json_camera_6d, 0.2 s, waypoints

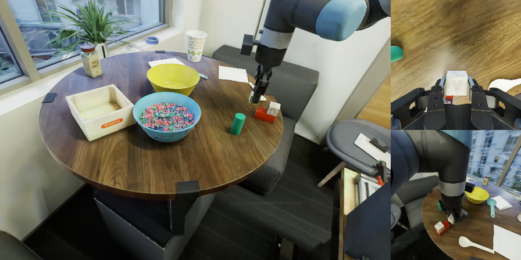R 188 -108 645, -9 75 66, 23 -63 74, 29. Camera 392, 10 -74 -66
{"arm": {"position": [0.188, -0.108, 0.645], "rotation": [-0.970, -0.217, 0.112, 0.227, -0.629, 0.743], "gripper": 0.029}}

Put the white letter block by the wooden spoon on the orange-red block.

{"arm": {"position": [0.196, -0.103, 0.639], "rotation": [-0.956, -0.251, 0.152, 0.279, -0.617, 0.735], "gripper": 0.000}}
